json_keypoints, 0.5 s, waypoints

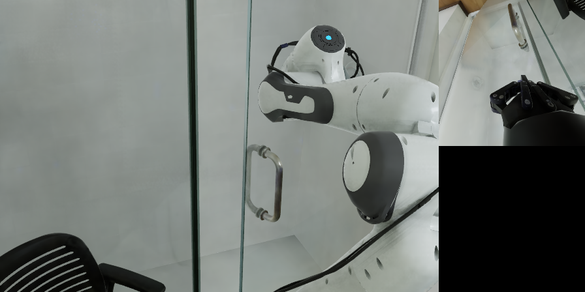R 390 -428 608, 56 -41 -72, 68 72 12, 0. Camera -273 638 1183, 54 -68 -49, -78 -62 0
{"arm": {"points": [322.4, -379.0, 693.9, 383.0, -435.4, 606.4, 396.9, -420.6, 608.9]}}

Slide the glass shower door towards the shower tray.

{"arm": {"points": [439.5, -394.2, 698.4, 491.2, -460.4, 612.1, 506.9, -448.2, 614.5]}}
